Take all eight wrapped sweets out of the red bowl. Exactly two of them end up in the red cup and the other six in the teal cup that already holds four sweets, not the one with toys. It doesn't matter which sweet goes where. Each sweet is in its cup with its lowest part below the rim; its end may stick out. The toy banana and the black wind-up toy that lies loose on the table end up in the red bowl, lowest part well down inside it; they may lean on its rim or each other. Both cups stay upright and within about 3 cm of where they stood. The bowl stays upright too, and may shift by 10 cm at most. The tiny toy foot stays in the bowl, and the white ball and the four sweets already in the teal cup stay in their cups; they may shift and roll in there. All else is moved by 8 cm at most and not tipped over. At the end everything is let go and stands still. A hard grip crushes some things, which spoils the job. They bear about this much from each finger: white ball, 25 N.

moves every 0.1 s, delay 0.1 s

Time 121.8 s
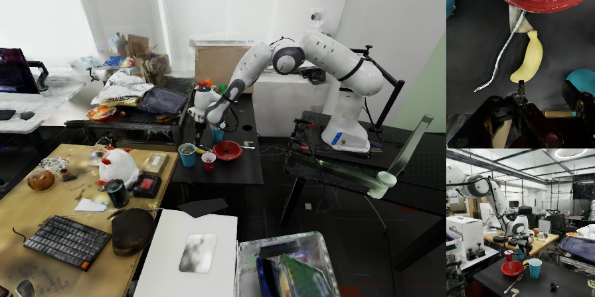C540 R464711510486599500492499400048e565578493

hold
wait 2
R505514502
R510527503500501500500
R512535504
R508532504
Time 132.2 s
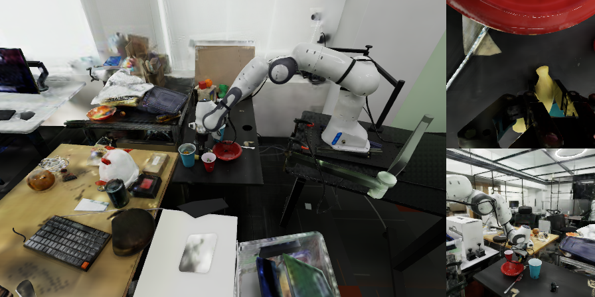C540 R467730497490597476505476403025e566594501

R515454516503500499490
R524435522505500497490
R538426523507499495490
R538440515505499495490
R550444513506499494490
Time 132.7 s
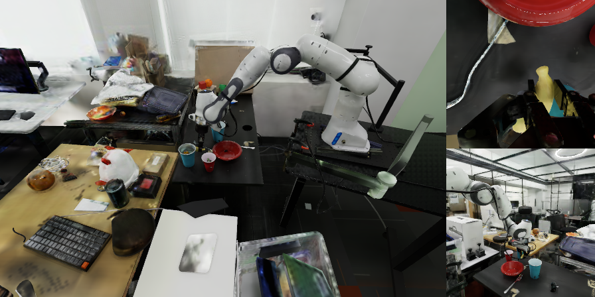C540 R467716504489598481505481402025e567583502

R559462506506499494490
R567475502507498494490
R571484498507498494490
R557488496506498495490
R555494493506498496490
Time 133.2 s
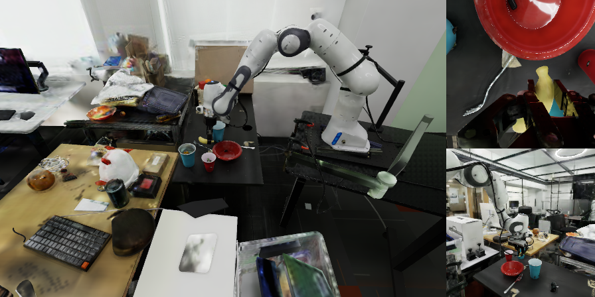C540 R482707507494599487504488401025e571565501

R554498492506498497490
R555502491506498497490
R548501492505498497490
R543499492504498497490
R538497493504499497490
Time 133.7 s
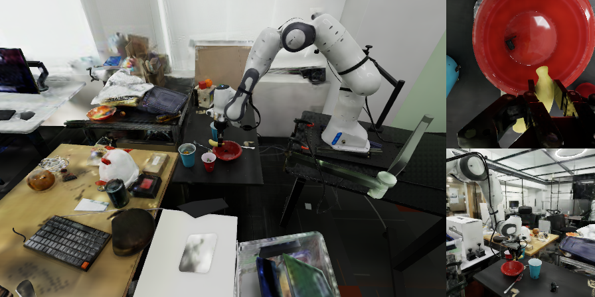C540 R497710505496600493504493400025e573558497

R534497494504499497490
R531496494503498497490
R527496495503498498490
R524495496502498498490
R522494497
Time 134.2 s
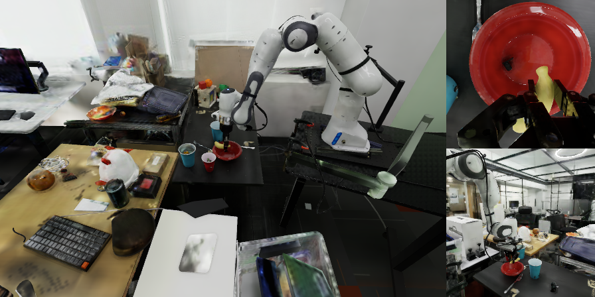C540 R505713503498600497504497400025e573556494

R521494496
R520494496502498498490
R520495496502498498490
R518494496
R515493496
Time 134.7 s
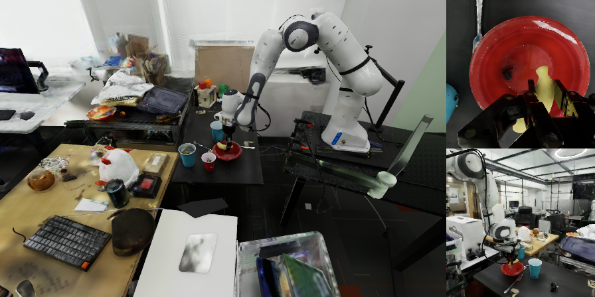C540 R508714503499600498504498400024e573556493

R512492497
R511491498
R510491498
R509492498
R507494498
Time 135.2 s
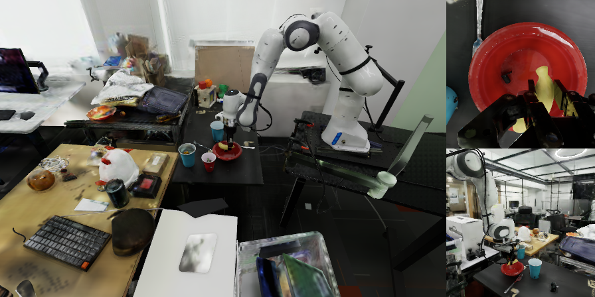C540 R511713502500600499505499400024e574554492

R504497499
R502499500
hold
R499502500
R499502500
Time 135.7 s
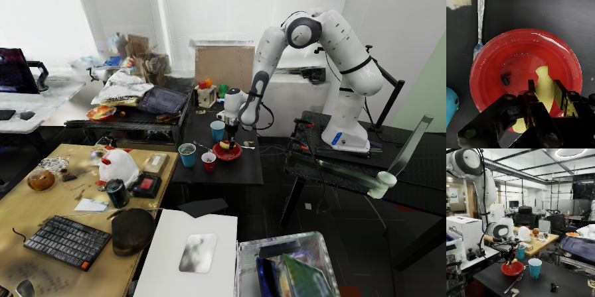C540 R512711502500600499506499400024e575553492

R499502500
R499502500
R499502500
R499502500
R499502500
R499502500
R499502500
R499502500
R499502500
R499502500
R499502500
R498501500
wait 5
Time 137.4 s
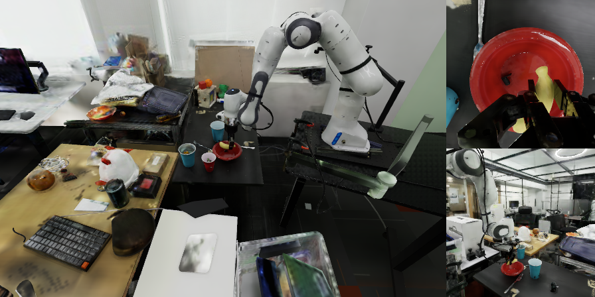C540 R512712502500600499506499400024e574554492

hold
R501509500
R501518500
R501525500
R499527500
R497524501
R495517501
R494513501501500503490
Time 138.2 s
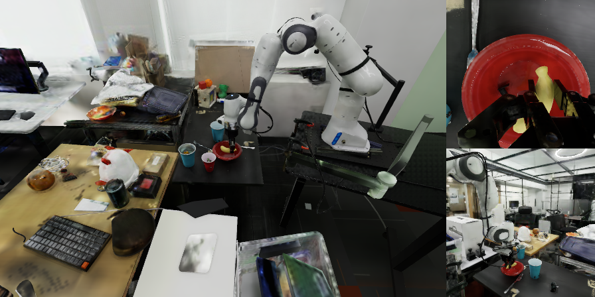C540 R513720501503600499506499400024e572559493

R494510501501500503490
R495510501501500503490
R495510501501500503490
R495511501501500503490
R495511501501500503490
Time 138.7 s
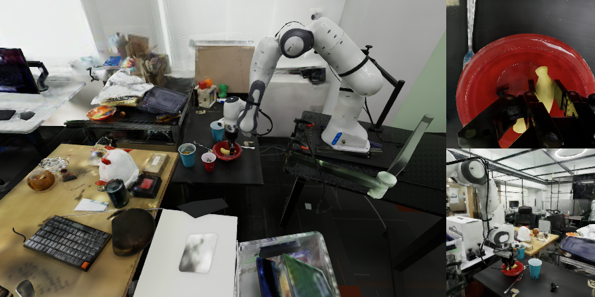C540 R513723501503600499506499400024e570562493

R496508501501500503490
R496505501501500503490
R496502501501500503490
R495500502501500503490
R496500502501500503490
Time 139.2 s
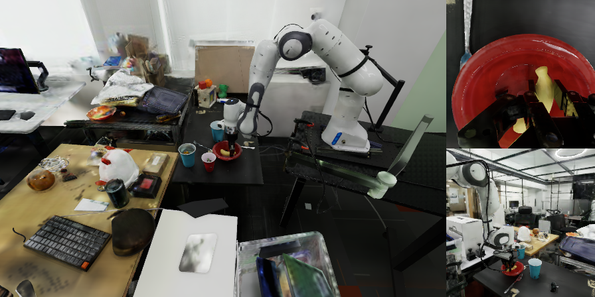C540 R513725501502600499506499400024e569564493

R497500501
hold
hold
hold
hold
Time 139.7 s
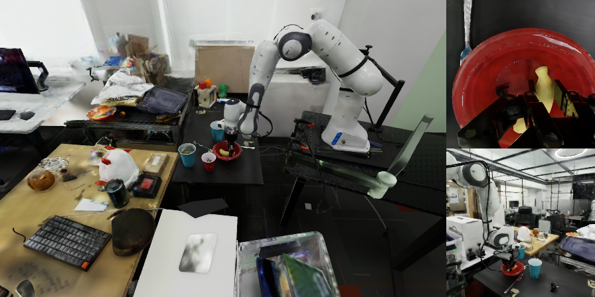C540 R512726502500600499506499400024e569565493

hold
hold
hold
hold
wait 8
R500499500500500500514
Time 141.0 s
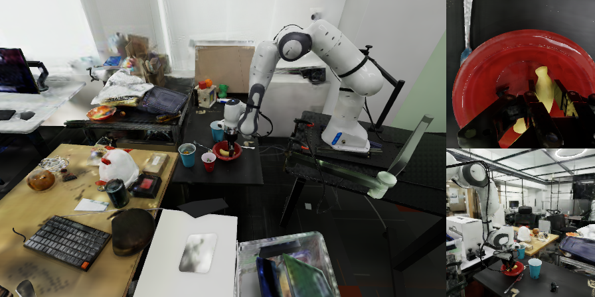C540 R512726502500600500506500400024e569565493

R500499500500500500509
R500499500500500500509
hold
R501475500
R501452500
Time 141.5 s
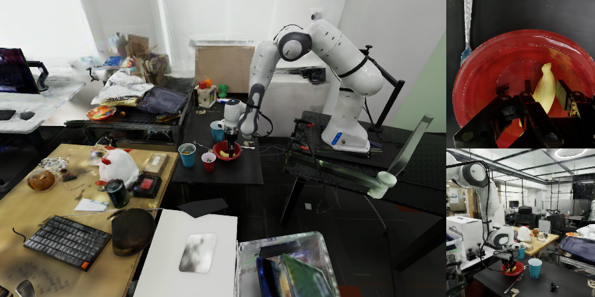C540 R512725502500600500506500400033e570563493

R500432506
R502420512
R504426530499500497521
R505437545499500497521
R505459554498499497518
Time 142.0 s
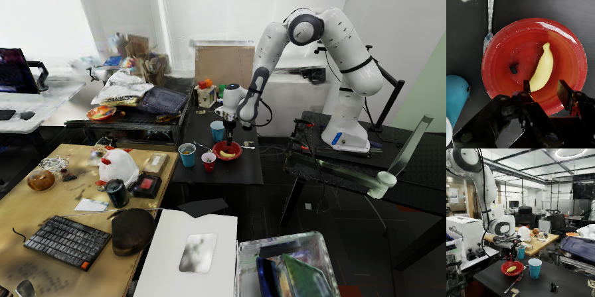C540 R508704506497600501504501400040e577549493

R504478556498498497509
R502491551498497498500
R498498533498496498500
R494501531498496498500
R491502533497496498500
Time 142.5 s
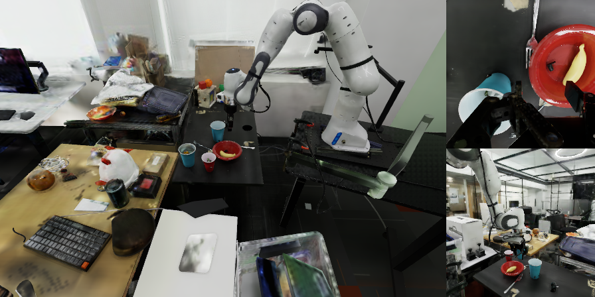C540 R510694526498600502502502400054e583543501

R488503540497496498500
R489505534497497499500
R489507537497497499500
R488508538497497499500
R487507542497496499500
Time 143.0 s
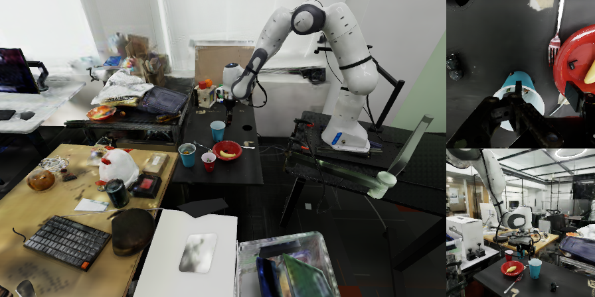C540 R509693539499600502503502400054e584545506

R487507534497496499500
R487507536497497499500
R487507538497497499500
R486507543497497499500
R487507535497497499500
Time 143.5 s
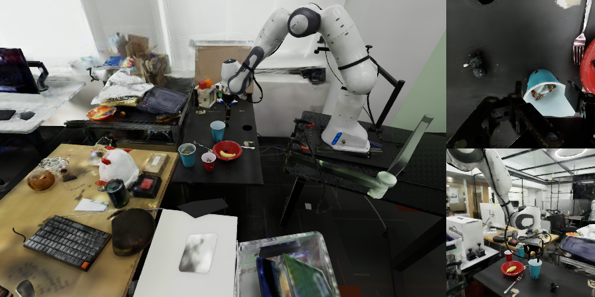C540 R507692554499600502503502400054e584549512

R487510537497497499500
R487512539496496499500
R486514544496496499500
R487513536496497500500
R487521535497497500500
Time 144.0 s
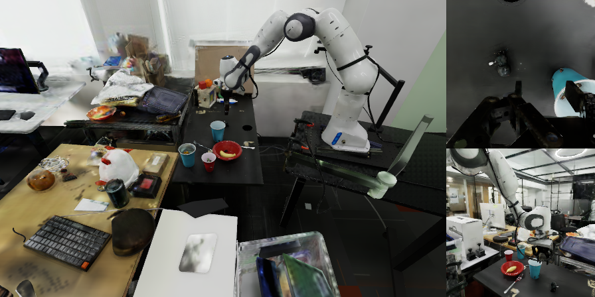C540 R506692568500600502503502400054e584555518

R487529533496497500500
R486534532496497500500
R487531527496497500500
R488533520497497501500
R489532512497497501500
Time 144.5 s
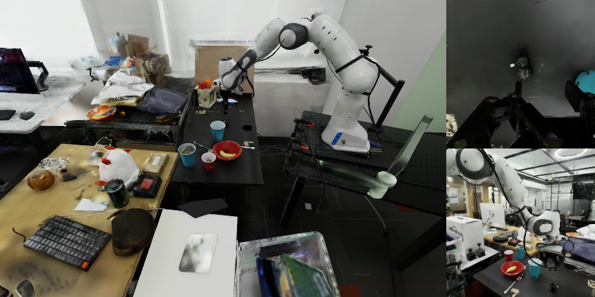C540 R504700580500600502503502400054e582565523

R490531507496497501500
R491528505496497501500
R491524505497497501500
R492521504497497501500
R492518504497497501500
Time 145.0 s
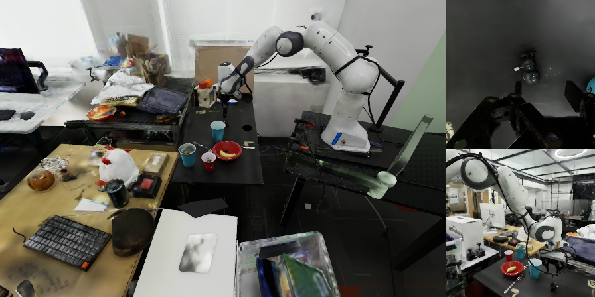C540 R503707582501600502503502400054e581572525

R493517504497497501500
R494517504497497501500
R494517504497497501500
R495515504497497501500
R495512503497498501500
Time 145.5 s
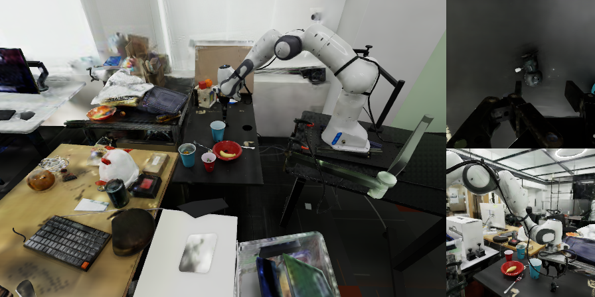C540 R503711582501600502504502400054e580576526

R495509503497498501500
R495507502497498501500
R496507502497498501500
R496507501497498501500
R497507501497498501500
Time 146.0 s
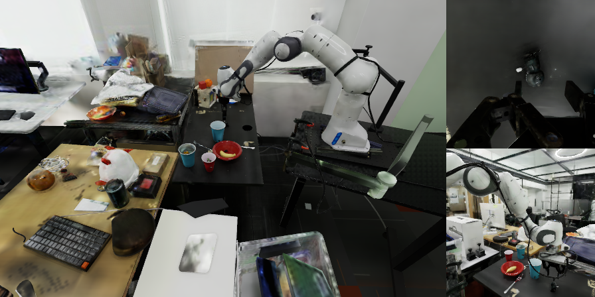C540 R502713583501600502504501400054e580578526

R497505501497498501500
R498502500
R498500499
R498498498
R499498497
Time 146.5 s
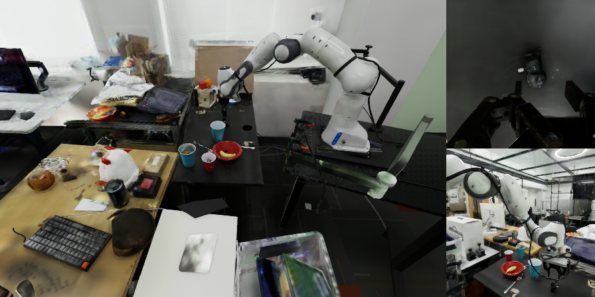C540 R502714584500600499507499400054e581581528

R500499497
R501499498
hold
hold
hold
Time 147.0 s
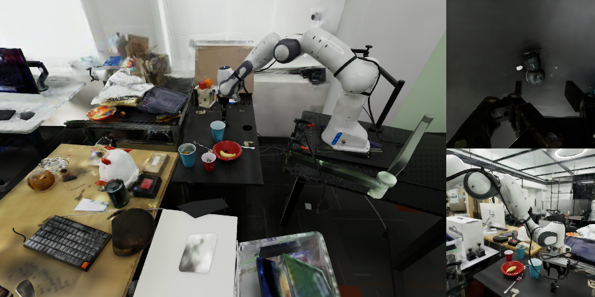C540 R501714583500600499506499400054e580581528

hold
hold
R502499500
R502499500
R502499500
R502499500
R502499500
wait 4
R496512501500497500500
R493523502500495500500
R491532503500493500500
R490530505501494500500
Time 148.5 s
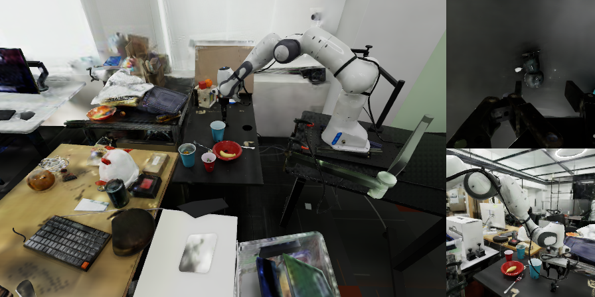C540 R502716582500600498510498400054e580582528

R490530506501496501500
R491528507
R492526507
R492524507
R492522507
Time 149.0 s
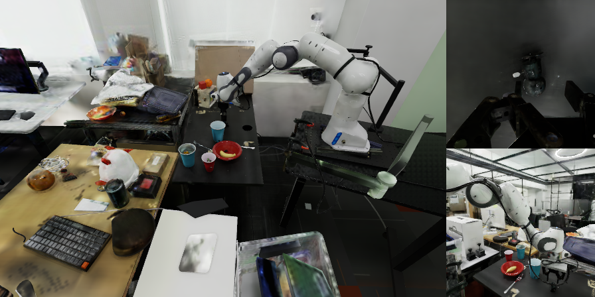C540 R501723582501600498512498401054e579589528

R492520507
R492519507
R492519507
R493518507
R493515506
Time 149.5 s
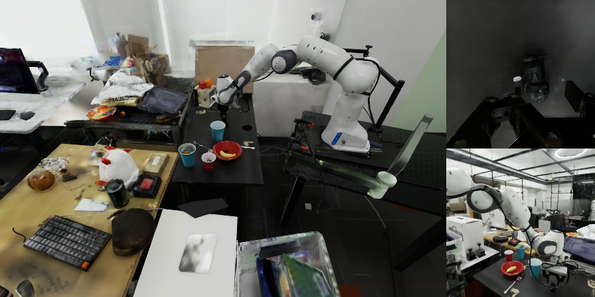C540 R501727582501600498513498401054e579593528

R494512506
R494510506
R494508506
R495508505
R495508505
